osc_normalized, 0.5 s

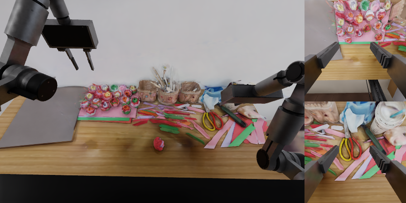R 544 -333 167, 43 0 -90, 0 -100 0, 57. L 624 280 288, 2 0 -100, 0 -100 0, 57. Base. Head 0 50. Camera 143 0 653, 64 0 -77, 2 -100 1

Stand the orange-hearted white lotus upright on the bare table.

[0.000, 0.000, 0.000, 0.000, 0.000, 0.000, -0.23, 0.022, 0.009, -0.261, 0.003, -0.071, -0.043, -0.22, 0.000, 0.000, 0.000, 0.000, 0.000]
